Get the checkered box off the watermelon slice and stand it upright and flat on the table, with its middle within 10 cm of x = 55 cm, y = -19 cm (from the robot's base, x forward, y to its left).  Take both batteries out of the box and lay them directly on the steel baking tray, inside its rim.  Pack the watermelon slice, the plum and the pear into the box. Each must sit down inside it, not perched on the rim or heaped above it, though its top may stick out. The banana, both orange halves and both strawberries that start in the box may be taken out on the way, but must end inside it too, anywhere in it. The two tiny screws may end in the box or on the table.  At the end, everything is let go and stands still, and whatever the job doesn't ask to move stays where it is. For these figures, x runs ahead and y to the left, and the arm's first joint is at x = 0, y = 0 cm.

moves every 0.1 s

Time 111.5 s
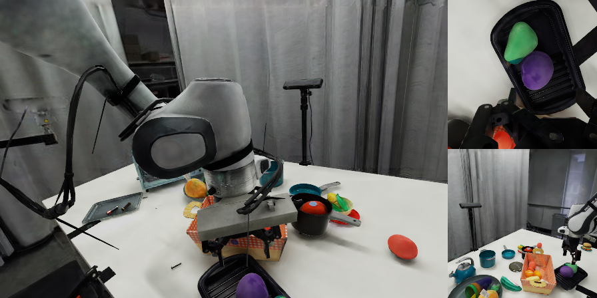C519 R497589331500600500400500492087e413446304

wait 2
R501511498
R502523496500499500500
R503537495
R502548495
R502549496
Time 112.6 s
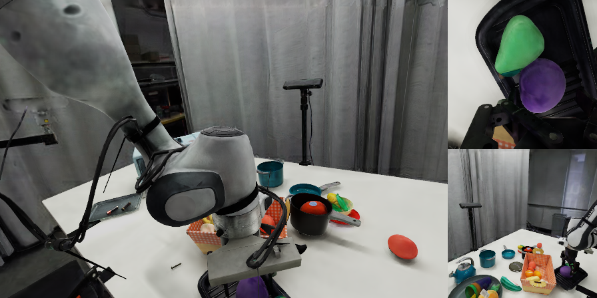C519 R497609330500600501401500490087e428454306

R505512497
R504507497
R503504497
R503502497499501500460
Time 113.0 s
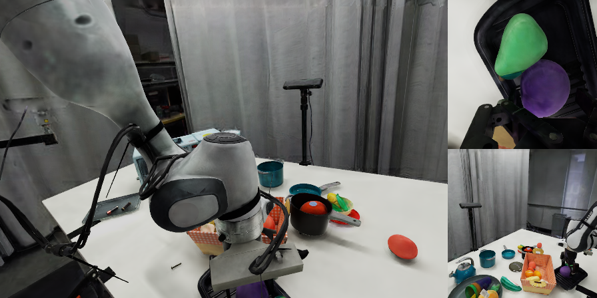C519 R498611330500600502401500490087e430456306

R503502497499501500460
R502502497499501500460
R501502498499501500460
R500501500499501500460
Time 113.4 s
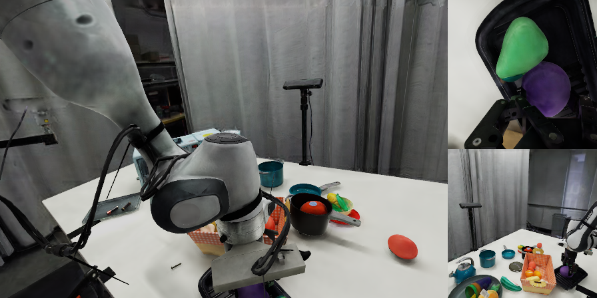C519 R498611329500600501400500490060e430456306

R500501500500501500460
R500501500500500500460
R500501500500500500460
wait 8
R499488500
R499475500
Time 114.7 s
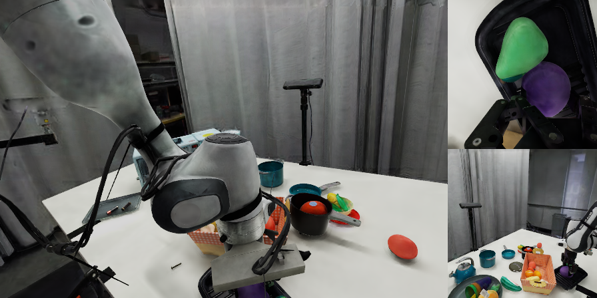C519 R499611329501600501400501491060e429456306

R499456500
R498439500
R495420500
R492407500
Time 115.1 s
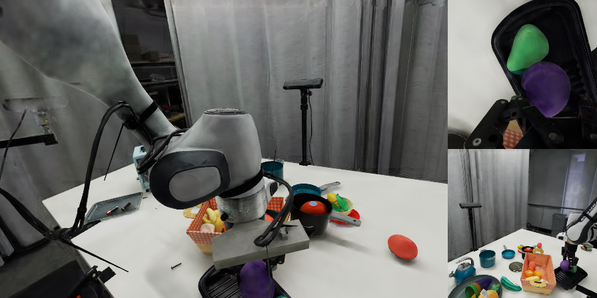C519 R501598329502600499400502491059e422451305

R493403509499497500490
R494404517497494498490
R499428537492487494490
R504453552487483491490
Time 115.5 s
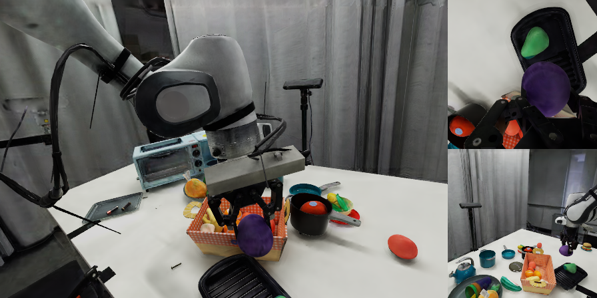C519 R504575334506600497401505487059e407444304

R509476562483480488490
R513491567482480488490
R517506563484483489490
R520516558486485491490
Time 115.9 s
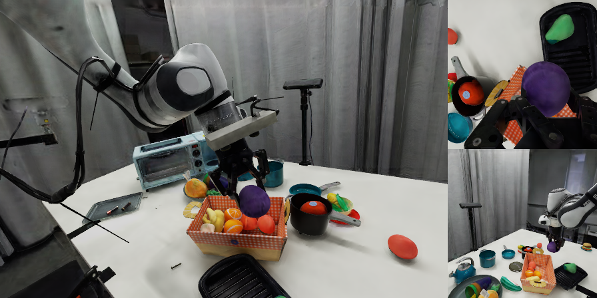C519 R507570356525595482409516462059e409446310

R518532545490491495490
R515544535494496498490
R512550523496499500490
R510551516
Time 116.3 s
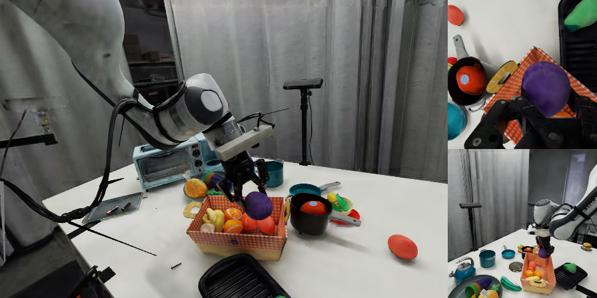C519 R510583366529593477412516455059e421452316

R509549510
R508547506
R507541503
R506536502
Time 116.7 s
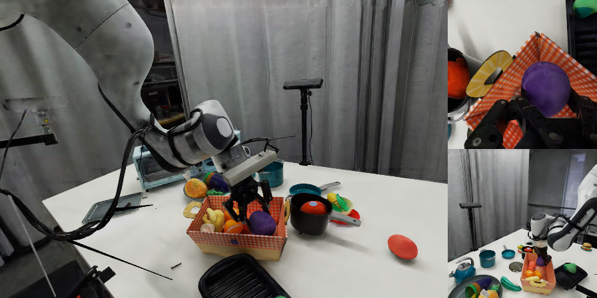C519 R511599367528593476412515455059e430460320

R506527502
R506520502
R506514502
R506512502
